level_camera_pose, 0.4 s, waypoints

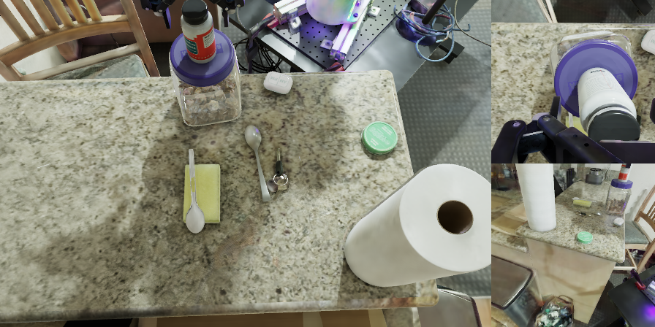R -80 494 432, 0 100 0, 100 0 3, 86. Camera 733, 0 93 36, 100 0 0
R480623358500600500600500503086

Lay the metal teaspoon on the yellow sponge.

R480610357500600501600500503086
